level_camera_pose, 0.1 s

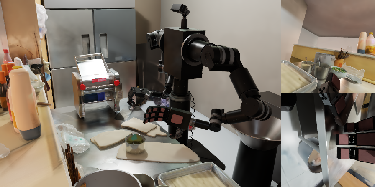R -62 901 2173, -47 36 -80, -85 4 52, 25, tips -24 92 160, -27 136 163, -40 133 119, -37 152 94. L 156 715 1324, -71 65 -27, 61 76 22, 122, tips -34 -91 164, 69 -223 214, 65 -250 188, 61 -267 155. Camera 922, 0 34 94, 100 0 0
R484725793453536420415504552025t500500500i500500500m500500500r500500500 L539679581429565473561576522122t500500500i500500500m500500500r500500500

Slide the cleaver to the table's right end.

R485725797455536418413504550024
